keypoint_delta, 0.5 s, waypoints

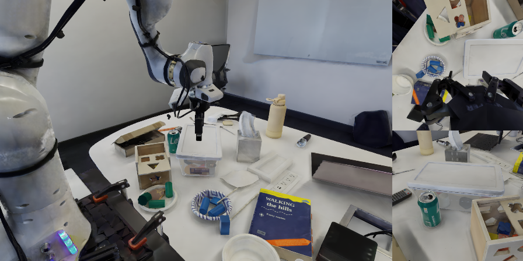R 8 403 789, -2 100 8, 7 -7 100, 88. Camera 639, 0 44 90, 100 1 0

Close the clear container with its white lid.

R501501502500500500500500500
